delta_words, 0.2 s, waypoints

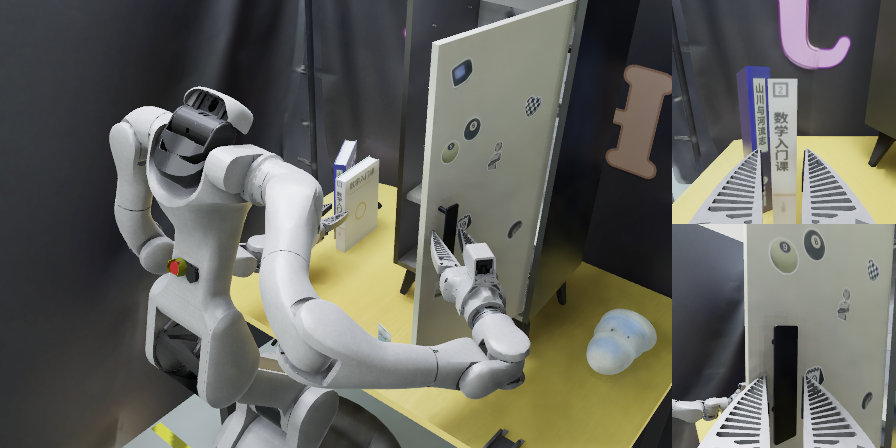R 220 882 1242, -16 0 99, 99 0 16, 44. L 3 1253 1897, 60 13 79, 80 1 -61, 53. Camera 1404, 0 56 83, 100 0 0

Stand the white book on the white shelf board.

R open 2 L right 10 away 12 tipaway 0 open 1
